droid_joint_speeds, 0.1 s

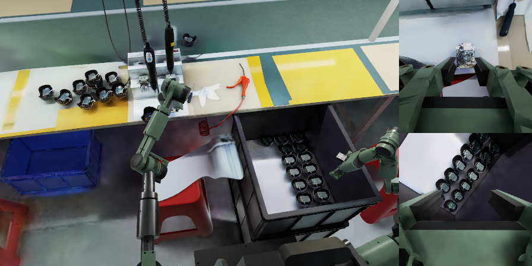R joints 137 -51 -80 -117 63 142 1, 408 -443 -56, 29 2 -96, 62 -76 17, 75. L joints -3 79 -44 -35 -52 90 -27, 785 292 38, 38 -3 -92, -9 -100 0, 34. Camera -103 277 1127, 55 -8 -83, -14 -99 0

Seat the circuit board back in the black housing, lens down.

[0.00, 0.00, 0.00, 0.00, 0.00, 0.00, 0.00, 0.00, -0.05, 0.05, 0.02, 0.13, -0.02, -0.02, 0.07, 0.61]
